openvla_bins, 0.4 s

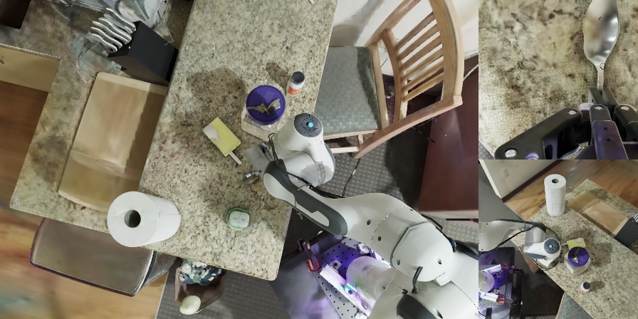R 86 24 1159, -22 32 92, -57 -81 14, 5. Camera 1166, 0 -17 -99

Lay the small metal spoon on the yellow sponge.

128 123 100 128 128 128 0
